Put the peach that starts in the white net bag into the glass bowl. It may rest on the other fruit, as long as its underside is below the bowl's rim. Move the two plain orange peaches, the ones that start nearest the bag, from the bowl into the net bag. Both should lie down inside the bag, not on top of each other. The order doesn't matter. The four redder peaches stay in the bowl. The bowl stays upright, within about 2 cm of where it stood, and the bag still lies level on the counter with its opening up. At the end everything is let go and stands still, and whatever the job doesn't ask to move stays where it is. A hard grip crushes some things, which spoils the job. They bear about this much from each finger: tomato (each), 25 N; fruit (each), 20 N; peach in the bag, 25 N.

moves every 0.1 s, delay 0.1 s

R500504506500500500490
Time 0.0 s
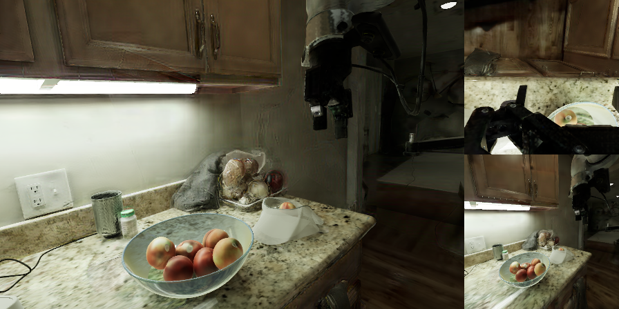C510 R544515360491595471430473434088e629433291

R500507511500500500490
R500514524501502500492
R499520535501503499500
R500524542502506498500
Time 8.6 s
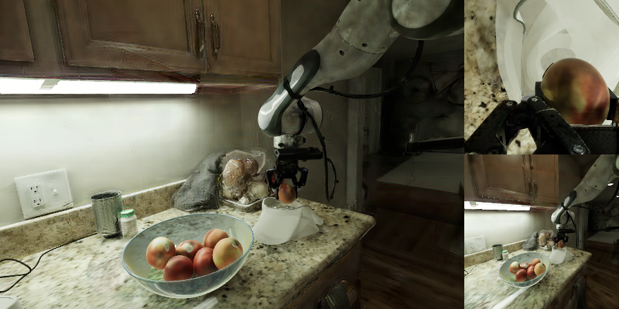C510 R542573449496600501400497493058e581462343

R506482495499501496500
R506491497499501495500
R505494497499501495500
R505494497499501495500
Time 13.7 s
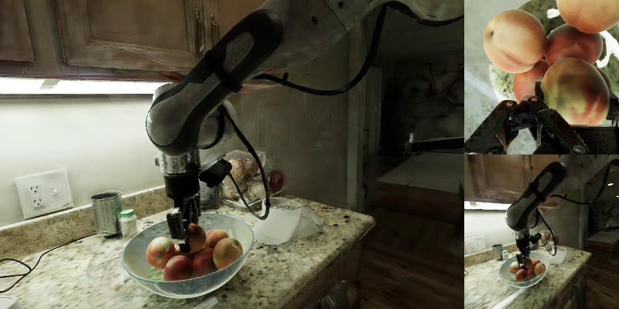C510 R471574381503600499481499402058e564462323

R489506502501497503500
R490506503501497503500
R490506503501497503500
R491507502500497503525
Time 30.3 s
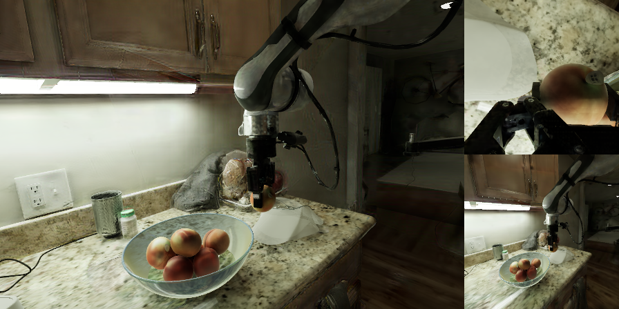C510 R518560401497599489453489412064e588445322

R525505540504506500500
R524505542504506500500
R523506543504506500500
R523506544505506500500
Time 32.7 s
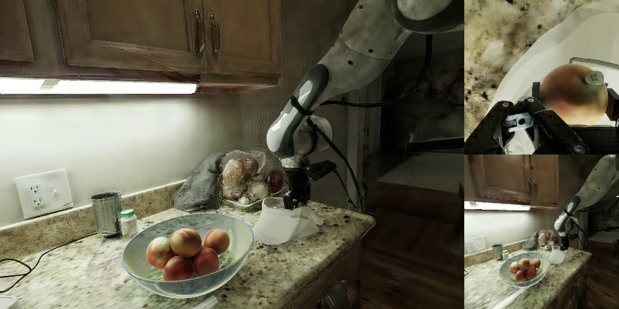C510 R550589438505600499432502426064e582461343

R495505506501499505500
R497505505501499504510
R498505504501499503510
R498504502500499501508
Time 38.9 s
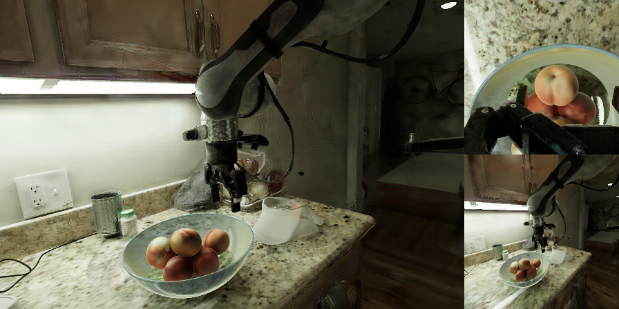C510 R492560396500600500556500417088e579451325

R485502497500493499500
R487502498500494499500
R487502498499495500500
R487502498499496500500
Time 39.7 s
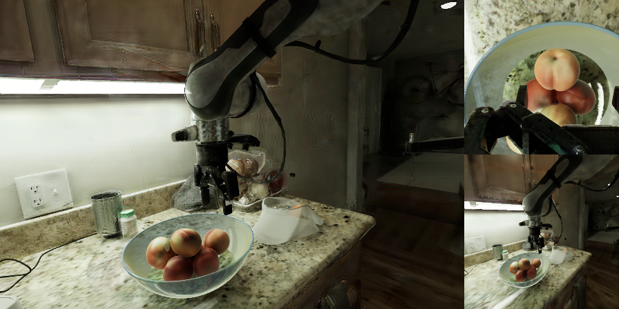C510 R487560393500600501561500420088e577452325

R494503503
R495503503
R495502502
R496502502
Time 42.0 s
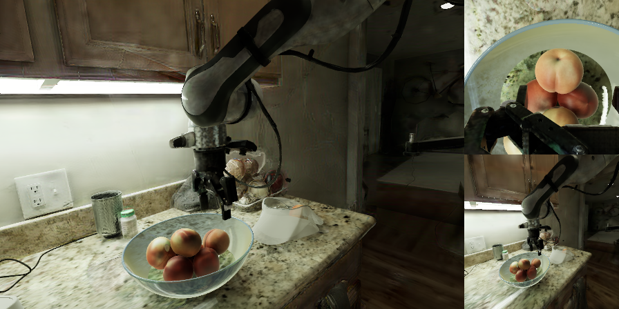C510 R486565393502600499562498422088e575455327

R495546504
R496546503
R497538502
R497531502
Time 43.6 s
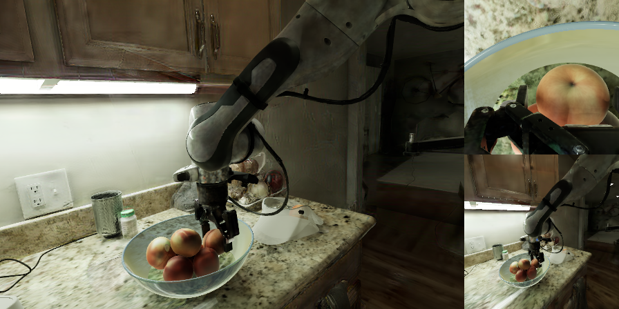C510 R486583393500600500562500422086e570461330

R500500500500500500482
R500500500500500500493
hold
hold
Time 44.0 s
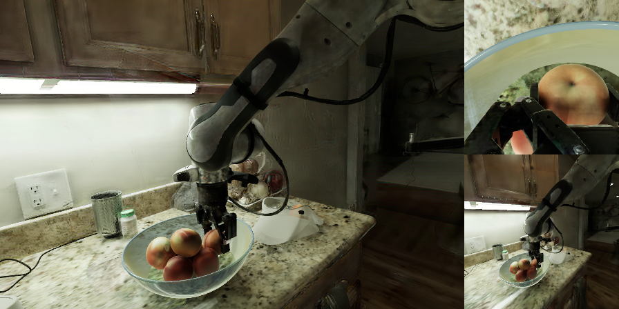C510 R486584393500600500562500422067e570461330

R500495500
R500491500
R500476500
R500461500
R500443499
R502431498
R504436497
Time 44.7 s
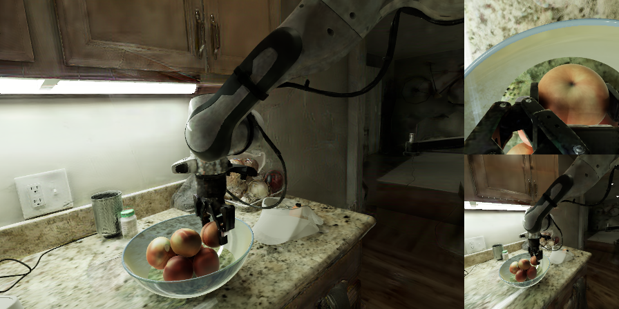C510 R485576394499600501562501422067e572459329

R505447496
R506466495
R506481496
R505489496
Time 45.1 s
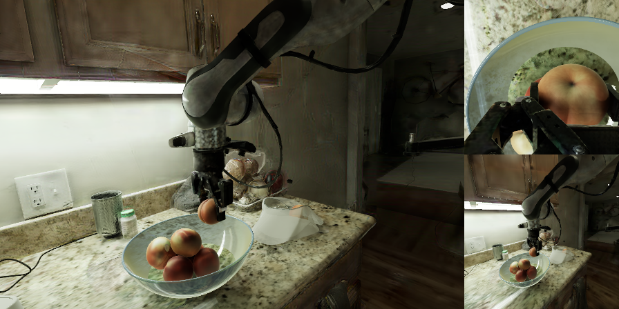C510 R484563394498600501562502422067e575454326

R505492496
R504492497
R504492497
R503491498
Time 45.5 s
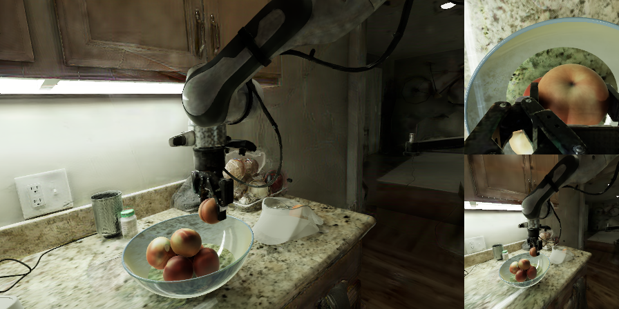C510 R485563394499600501562501422067e575454326

R502492499
R501494499
R501497500
hold
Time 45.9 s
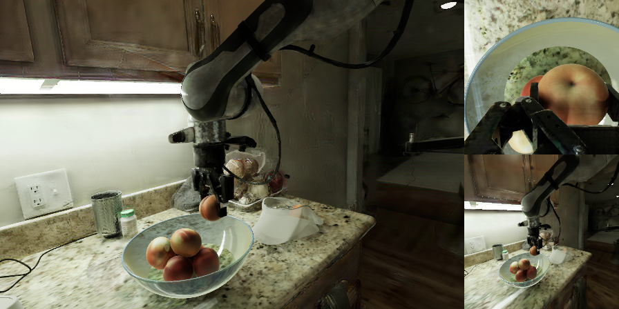C510 R485561393500600500562500422067e576453326

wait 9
R504502505
R508502510
R517502520500503500500
R523502528500505500500
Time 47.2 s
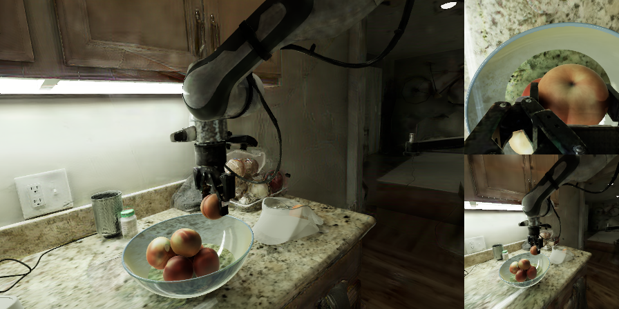C510 R487560395501600500561500421067e576453326

R528502533500511500500
R529502534500516501500
R529502533500521501500
R528502533500524500500
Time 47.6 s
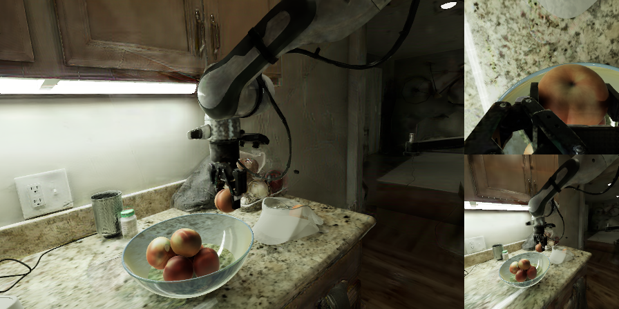C510 R496561405501600500553499415067e578453328

R527502532500525500500
R526502533500526500500
R526503533500527500500
R525503535501527500500
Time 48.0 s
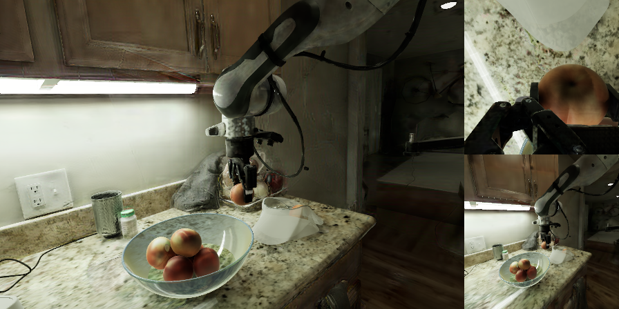C510 R506560415500600499531499405067e580453331

R524503536501527500500
R523503538501527500500
R522503539501527500500
R522503540500527500500
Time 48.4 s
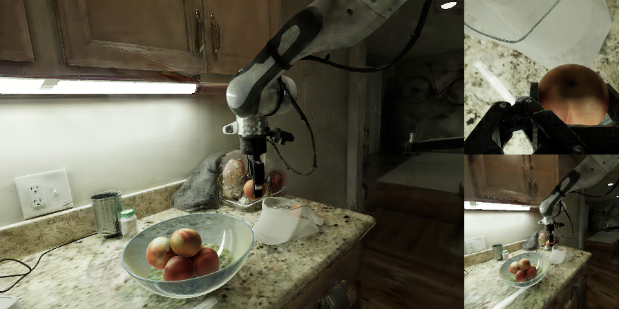C510 R515561425500600499505499400067e582454333

R523503539500527500500
R523503539500527500500
R523505539500527499500
R523506539500527499500
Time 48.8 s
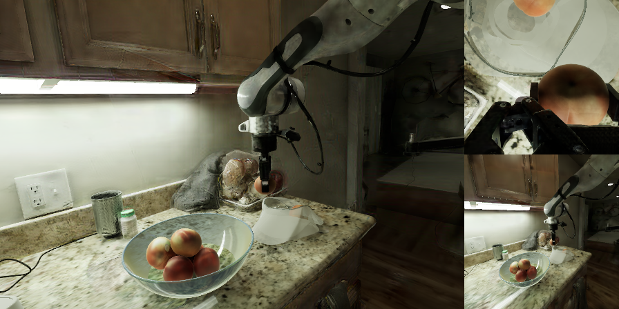C510 R525561435499600500479499402067e583456337

R522513538500525499500
R521519538500523499500
R516530532500518499500
R511538527500513499500
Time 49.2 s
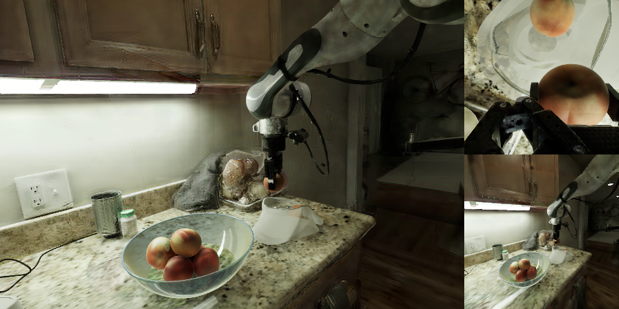C510 R533564445499600499457499410067e583460342

R504545519500508499500
R498548515502505500500
R495549513503503500500
R494550511503503500500
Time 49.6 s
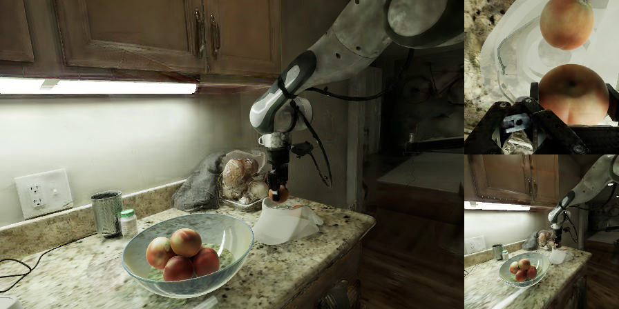C510 R537576448500600497451498413067e581466347

R495543508503502501500
R495537507503502501500
R496523507502502501500
R496513506502502501500
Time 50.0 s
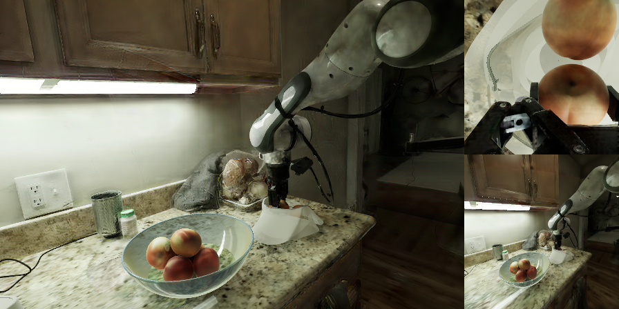C510 R537588448501600498451499413067e579471349

R496505507502502502500
R495502508503502502500
R495502508503502502500
R495502507503502501500
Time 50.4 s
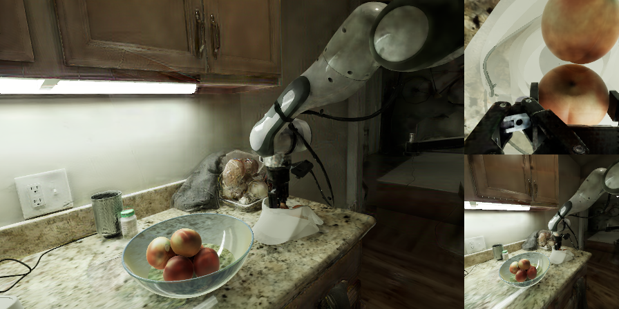C510 R537590448501600498450499413067e579472350

R497503505502502501511
R498503504501501500511
R500503503501500500508
R500503502
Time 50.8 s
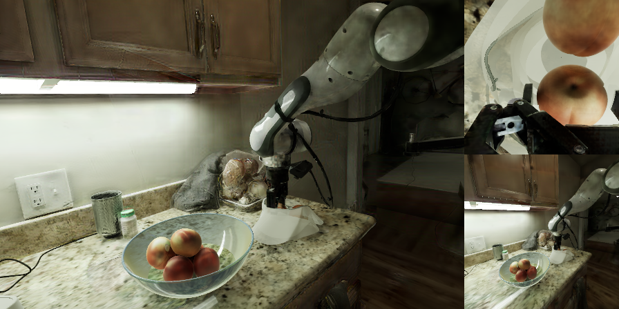C510 R535590450499600500449499414078e579473350

R501503501
R501503500
R501497500
R501492500
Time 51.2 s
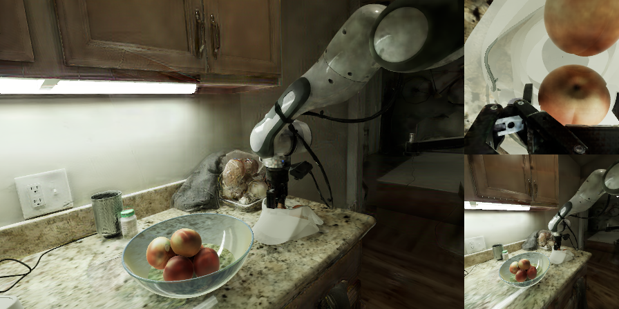C510 R535591450499600500449499414078e579473350

R501478500
R502465499
R503449497
R506436493
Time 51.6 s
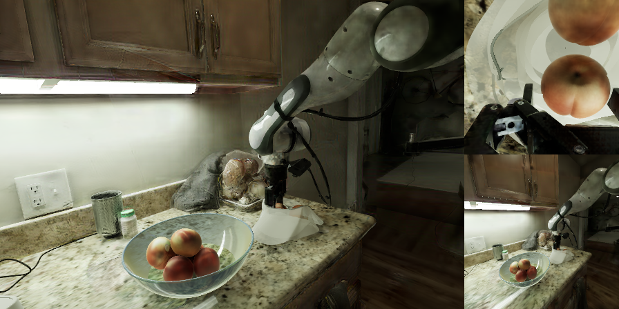C510 R534587452498600502449501414078e579472350

R508430491497500498500
R509429489497500498500
R509443488497500498500
R509457488497500497500
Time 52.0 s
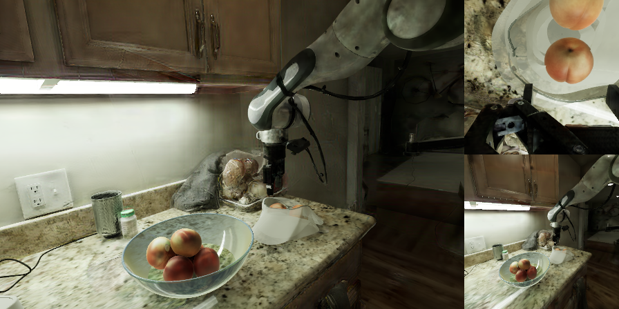C510 R533568453497600502449501414078e582466347

R509475488497500497500
R508487489497500497500
R508494489497500497500
R507495489497500497500
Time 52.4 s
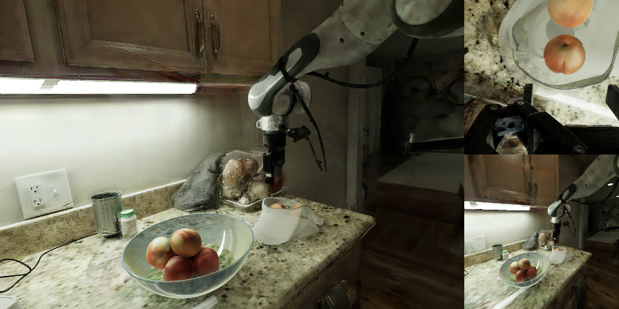C510 R534561453497600502449501414078e583463345

R507495490497500497500
R507495490497500497500
R506494492
R503494494
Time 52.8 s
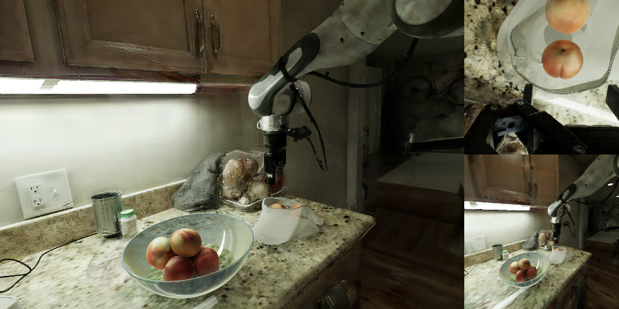C510 R535561451499600500449500414078e583463345

R501496496
R500498497
hold
hold
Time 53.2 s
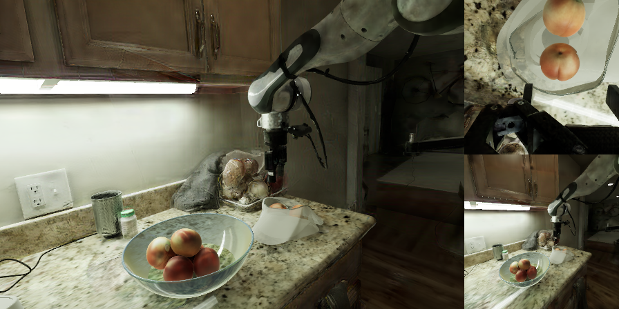C510 R535559450500600499449500414078e583462344

R501502500
R501502500
R501502499
hold
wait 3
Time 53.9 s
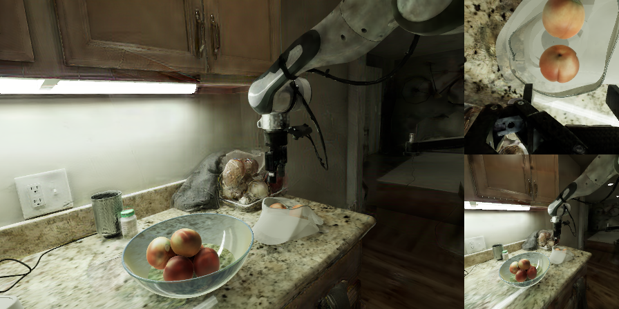C510 R536560450500600499449499414078e583462344

hold
hold
hold
hold
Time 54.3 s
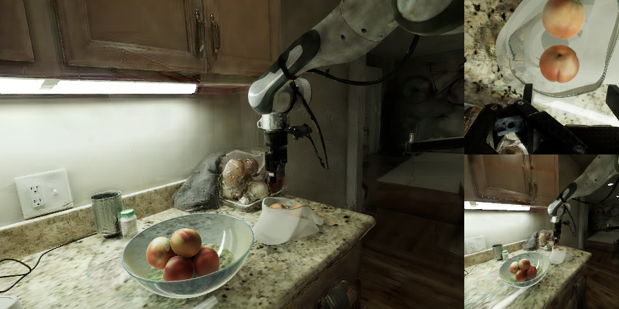C510 R536560450500600499449499414078e583462344

hold
hold
hold
hold
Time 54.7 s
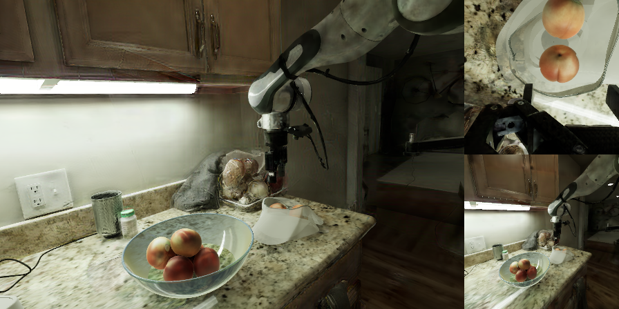C510 R536560450500600499449499414078e583462344

hold
hold
hold
hold
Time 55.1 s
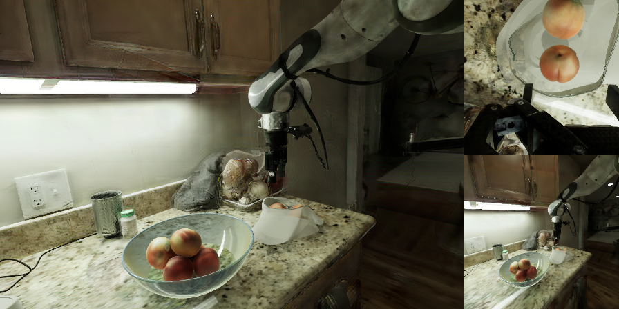C510 R536560450500600499449499414078e583462344

done
